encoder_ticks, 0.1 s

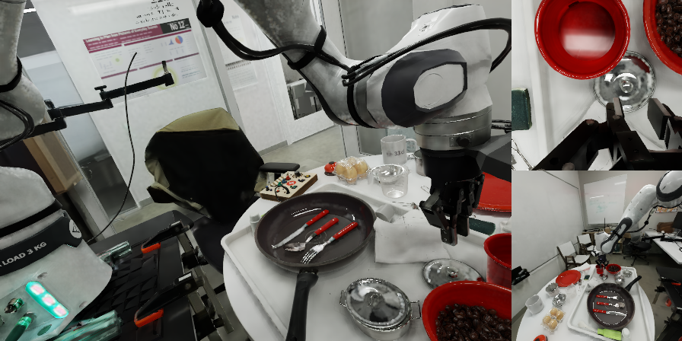R joints -34 54 13 -92 -22 144 -99, 626 -258 112, 0 -4 -100, -100 -3 0, 31. Camera 241 -483 450, 30 89 -34, 87 -40 -28
1659,2660,2199,1002,1796,3685,916,31

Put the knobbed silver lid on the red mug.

1669,2677,2187,992,1776,3718,915,32
